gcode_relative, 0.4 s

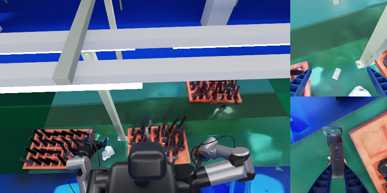R 209 -419 80, -1 -1 -100, 44 90 -1, 19. L 337 326 234, 78 -20 -59, -27 -96 -3, 102. Camera -85 -31 1409, 55 0 -84, -3 -100 -2

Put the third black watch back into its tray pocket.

T1 G91 G1 X-2.5 Y78.0 Z4.2 A0.0 B0.0 C0.0 S9.2
